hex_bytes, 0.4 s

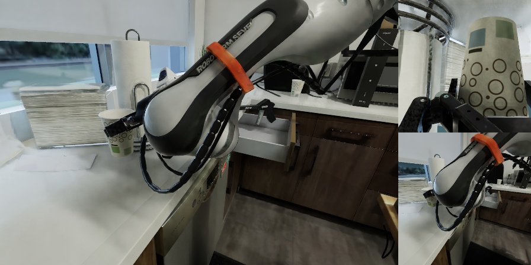R -207 202 478, -80 48 36, -41 0 -91, 77. Camera 309, 1 40 92, 100 -3 0

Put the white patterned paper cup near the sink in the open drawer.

8008027F87F27F17EF162
